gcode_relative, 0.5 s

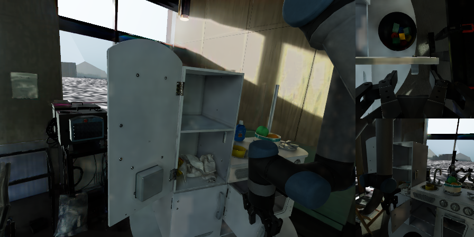R 347 -24 330, -5 -20 -98, -97 25 0, 55. Camera 143 510 780, 78 -59 -21, -59 -80 8

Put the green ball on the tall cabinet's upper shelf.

G91 G1 X3.1 Y11.8 Z25.9 A-0.5 B0.1 C-0.1 S76.5
